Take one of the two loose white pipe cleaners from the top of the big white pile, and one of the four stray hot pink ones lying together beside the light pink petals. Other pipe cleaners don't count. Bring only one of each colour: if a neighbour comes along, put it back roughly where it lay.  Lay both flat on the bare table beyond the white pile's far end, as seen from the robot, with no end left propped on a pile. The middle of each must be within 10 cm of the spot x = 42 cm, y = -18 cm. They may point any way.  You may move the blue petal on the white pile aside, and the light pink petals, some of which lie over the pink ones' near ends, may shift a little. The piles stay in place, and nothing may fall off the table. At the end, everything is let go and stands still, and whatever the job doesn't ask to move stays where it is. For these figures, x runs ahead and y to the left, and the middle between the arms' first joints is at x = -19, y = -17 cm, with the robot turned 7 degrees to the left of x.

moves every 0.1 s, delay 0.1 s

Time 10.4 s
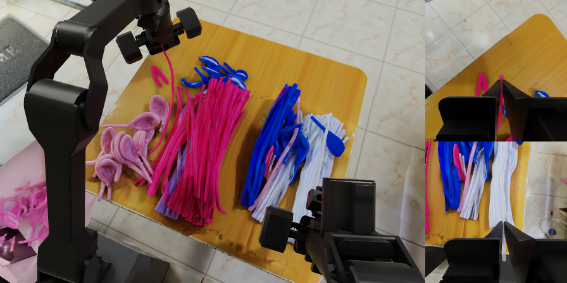C564 R546630269512593536596499471001 L472637379492593536590491543001

R500495500 L507479490
L504490494
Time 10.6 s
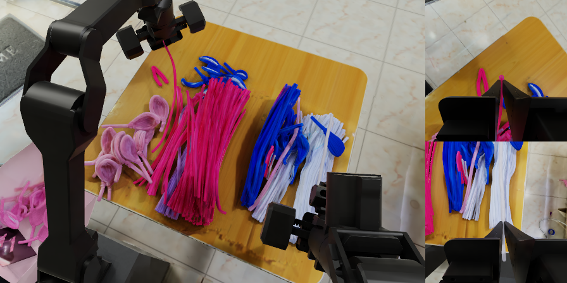C564 R546628270512593536596499471001 L474632377492593536590491543001

L502496498
hold
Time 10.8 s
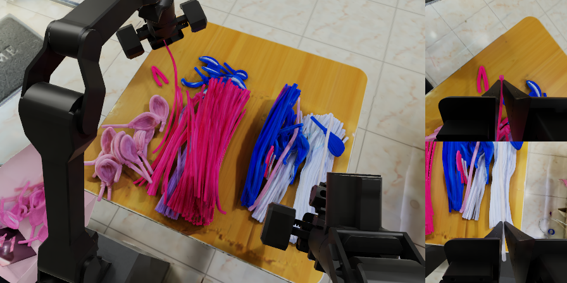C564 R546628270512593535596499471001 L475630376492593536590491543001

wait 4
R503501510501497499500
R506501519501494499500
